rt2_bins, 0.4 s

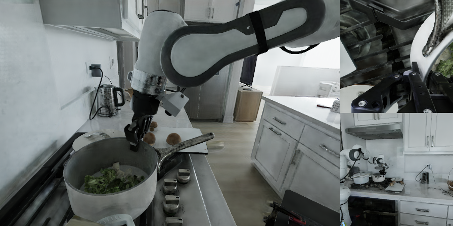R 561 335 148, 14 15 -98, -44 90 7, 7. Camera 225 584 408, 61 -71 -35, -75 -66 5

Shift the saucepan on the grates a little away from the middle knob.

0 138 133 125 129 127 140 255
